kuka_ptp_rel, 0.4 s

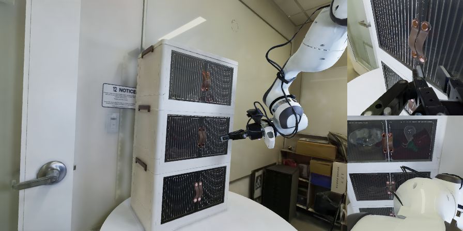R joints -1 24 -27 -120 100 108 42, 655 -92 419, 66 68 -31, 72 -70 -1, 26. Camera 143 555 536, 82 -57 -3, -57 -82 6

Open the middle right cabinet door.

PTP_REL {A1 6.37, A2 1.16, A3 0.44, A4 6.36, A5 -11.18, A6 11.25, A7 13.48}
GRIP(26.7)
